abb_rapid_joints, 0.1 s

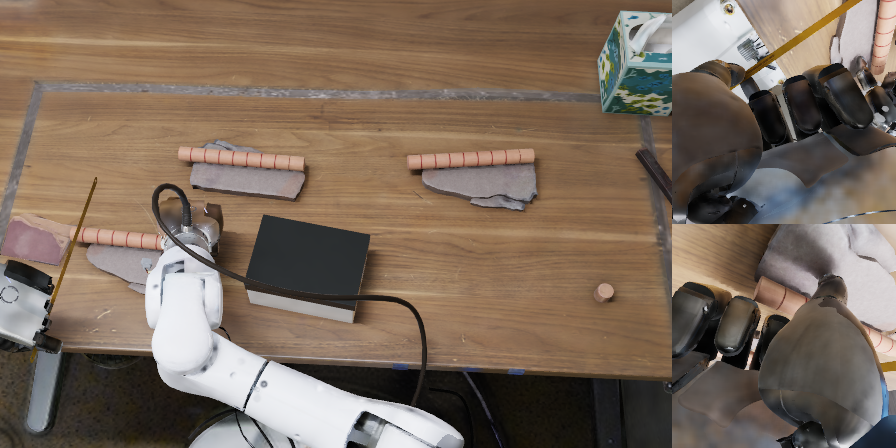R joints -32 11 -66 -79 -70 -61 26, 482 214 32, 3 20 -98, -99 15 1, 57, tips -26 -133 242, -24 -201 243, -3 -143 149, 20 -139 146, 38 -145 136. L joints 22 88 53 -98 103 -67 63, 295 365 86, -10 0 -100, 14 -99 -2, 0, tips -15 155 232, -17 162 232, -4 148 149, 15 150 144, 34 154 132. Camera -6 -53 1114, 44 2 -90, 5 -100 0
T_ROB_R: MoveAbsJ [-31.9,10.6,-66.1,-79.4,-70.1,-60.7,25.7], vmax, fine, tool0;
T_ROB_R: g_MoveTo 57.0;
T_ROB_R: Set_thumb [-26.2,-133.2,242.4];
T_ROB_R: Set_index [-24.2,-201.0,243.2];
T_ROB_R: Set_middle [-3.0,-143.2,148.9];
T_ROB_R: Set_ring [20.3,-139.4,146.0];
T_ROB_R: Set_little [37.8,-145.5,136.5];
T_ROB_L: MoveAbsJ [21.5,88.1,52.9,-98.1,103.4,-67.0,63.2], vmax, fine, tool0;
T_ROB_L: g_MoveTo 0.0;
T_ROB_L: Set_thumb [-15.0,155.3,232.5];
T_ROB_L: Set_index [-17.1,162.3,231.7];
T_ROB_L: Set_middle [-4.4,148.4,149.4];
T_ROB_L: Set_ring [14.9,149.7,143.8];
T_ROB_L: Set_little [33.7,153.7,132.1];

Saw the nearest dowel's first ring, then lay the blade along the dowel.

T_ROB_R: MoveAbsJ [-29.0,8.1,-67.8,-85.3,-73.6,-63.8,33.6], vmax, fine, tool0;
T_ROB_R: g_MoveTo 59.8;
T_ROB_R: Set_thumb [-26.1,-133.4,242.3];
T_ROB_R: Set_index [-24.1,-200.8,243.2];
T_ROB_L: Set_thumb [-15.0,155.1,232.6];
T_ROB_L: Set_index [-17.0,162.1,231.6];
T_ROB_L: Set_middle [-4.3,148.2,149.5];
